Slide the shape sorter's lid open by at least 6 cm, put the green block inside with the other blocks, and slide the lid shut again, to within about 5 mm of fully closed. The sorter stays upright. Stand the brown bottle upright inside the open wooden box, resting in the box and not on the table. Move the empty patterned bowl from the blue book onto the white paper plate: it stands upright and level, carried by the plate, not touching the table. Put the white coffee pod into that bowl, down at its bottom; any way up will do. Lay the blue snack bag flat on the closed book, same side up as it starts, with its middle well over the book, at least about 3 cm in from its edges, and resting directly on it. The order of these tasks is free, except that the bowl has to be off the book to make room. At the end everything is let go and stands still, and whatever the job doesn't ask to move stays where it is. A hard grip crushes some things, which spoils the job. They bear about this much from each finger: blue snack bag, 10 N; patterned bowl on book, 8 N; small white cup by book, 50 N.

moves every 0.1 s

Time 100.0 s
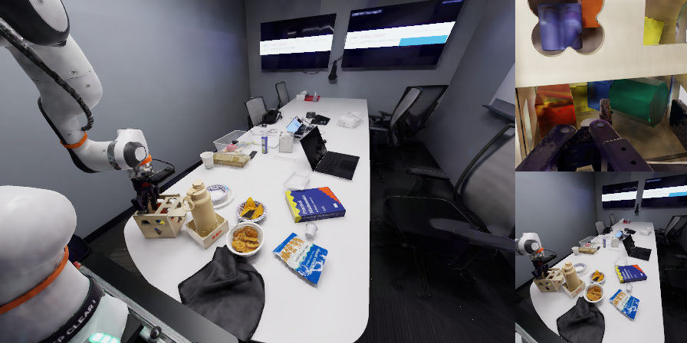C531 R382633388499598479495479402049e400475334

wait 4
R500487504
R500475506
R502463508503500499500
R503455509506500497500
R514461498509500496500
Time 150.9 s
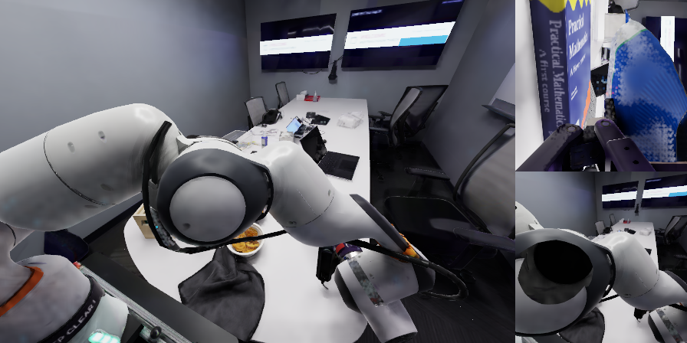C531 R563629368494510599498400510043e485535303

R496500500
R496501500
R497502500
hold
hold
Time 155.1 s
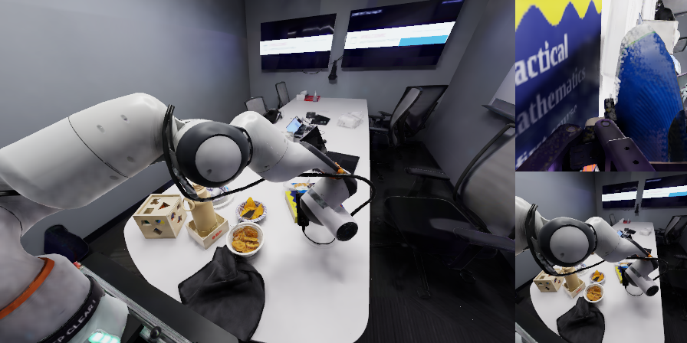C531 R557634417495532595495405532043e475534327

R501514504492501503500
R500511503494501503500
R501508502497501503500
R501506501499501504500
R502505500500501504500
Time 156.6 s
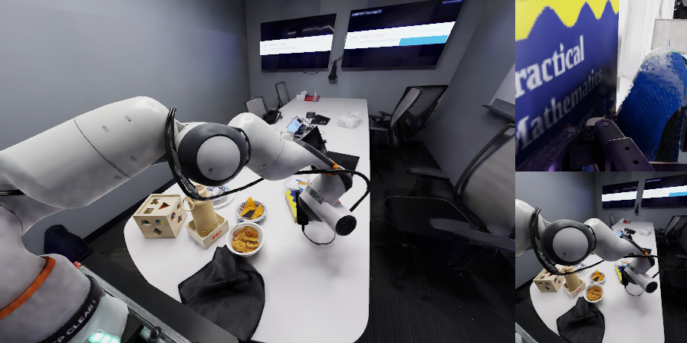C531 R558637418495538592498408538043e474536329

hold
hold
hold
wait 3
R499501500496500500511
R499503501492500500511
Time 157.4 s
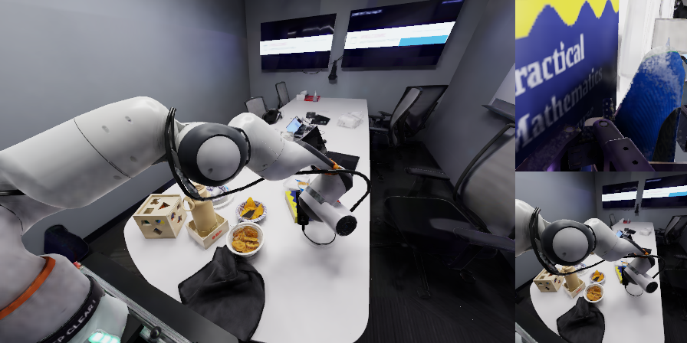C531 R558638418495539592498408538049e474536329

R499506499487500500509
R500506498483500499500
R501504490482500499500
R503503482482500499500
R504500469485501499500
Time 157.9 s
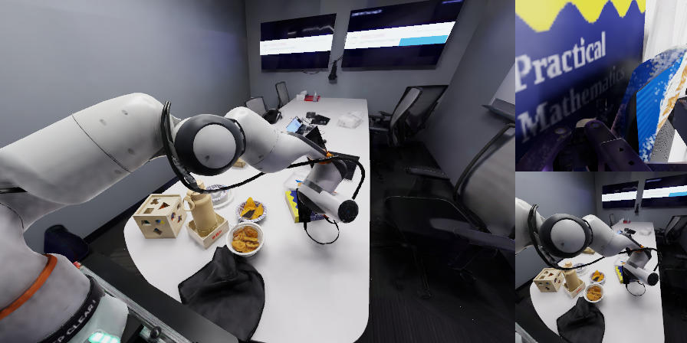C531 R559640416494554584496416554054e472534332

R504498458489501499500
R503493452491502500500
R501488451493501500500
R497487465495501500500
R494477470496500500500
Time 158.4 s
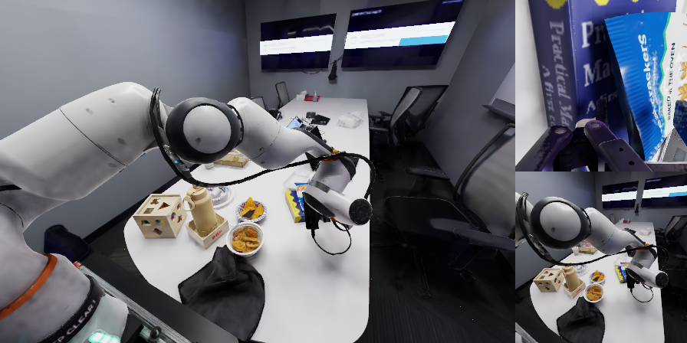C531 R563640401497562578497422562054e471527331

R492470473495499500500
R491465472495498500500
R492461471494498500500
R490470479496499501500
R488480488497500502500
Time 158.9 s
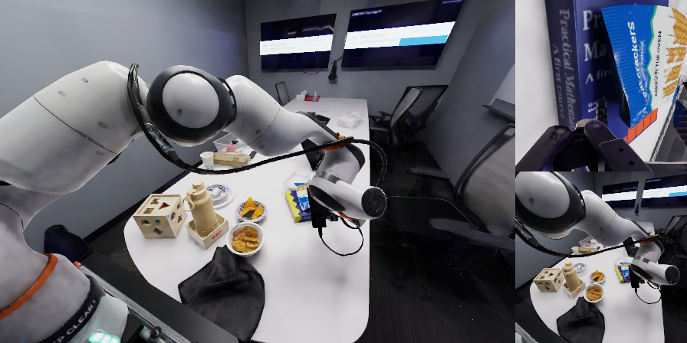C531 R565630392497566575495425566054e470518330

R486490494
R486496497
R488498498
R490497498
R493495498
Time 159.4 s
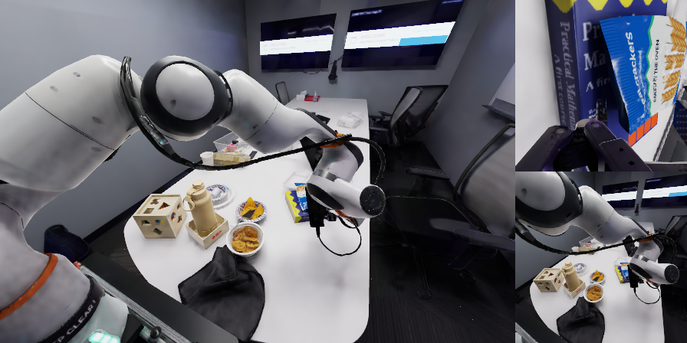C531 R562630392496567574496426567054e469516330

R496494499
R498496499
R500498499
hold
R501502500
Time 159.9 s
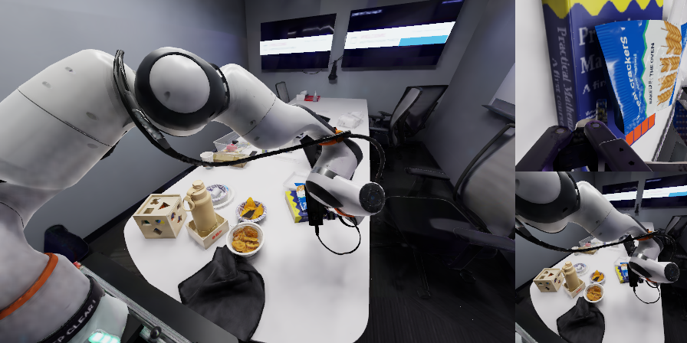C531 R561628391496567574497426567054e468514330

R501502501
R501502501
R501502501
R501502501
R501501501
R501501501
R501501501
R501501501
R501502501
R501502501
R501502501
R501501501
R501501501
R502501501
R502501501
R502501501
hold
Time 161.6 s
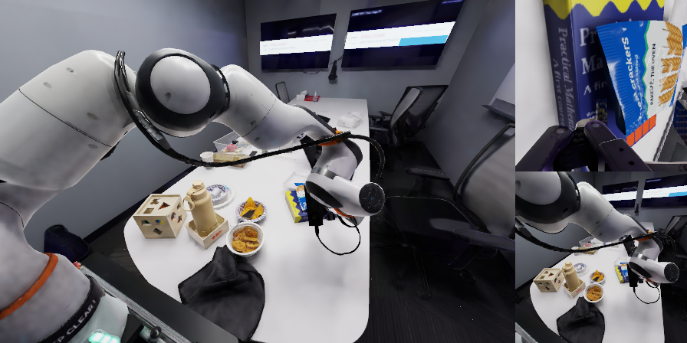C531 R561628391495567574497426567054e468514330

done
